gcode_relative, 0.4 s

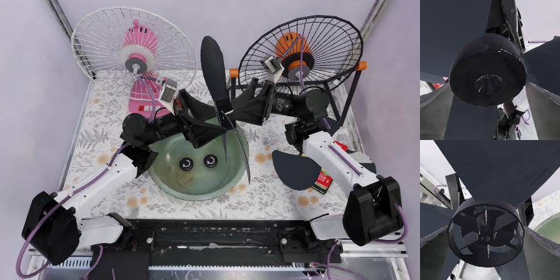R 244 -34 409, 2 97 23, 74 14 -65, 83. L 226 -3 393, 22 -92 31, -90 -7 43, 87. Camera -171 11 966, 51 1 -86, 1 -100 -1

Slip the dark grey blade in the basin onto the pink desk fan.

T1 G91 G1 X0.1 Y0.4 Z0.6 A0.0 B0.0 C0.0 S42.3
T2 G91 G1 X0.9 Y-5.6 Z0.1 A2.8 B1.1 C6.7 S86.8
